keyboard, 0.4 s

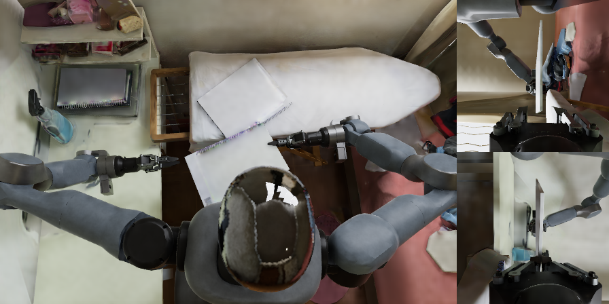R 151 1107 387, -99 0 -13, 0 -100 0, 4. L -163 1105 327, 99 0 10, 0 100 0, 38. Camera 1270, 1 95 31, 100 -1 0

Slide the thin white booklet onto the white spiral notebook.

R> x4 L> d16 f3 s2 x1
